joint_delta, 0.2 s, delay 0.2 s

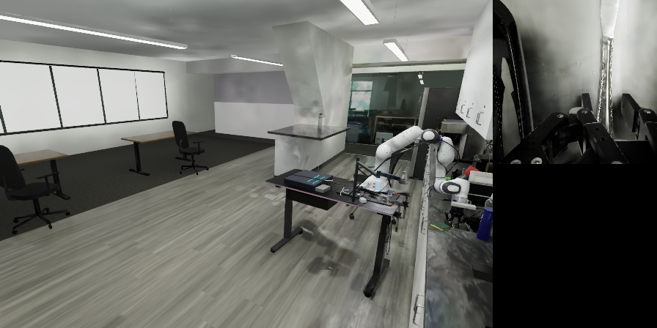R joints 11 49 -14 -119 -26 167 -77, 547 -58 -130, 4 -28 -96, -98 -22 2, 36. Camera 541 -2340 818, -64 72 -27, 75 66 0

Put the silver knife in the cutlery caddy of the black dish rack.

R509499494491501515518464
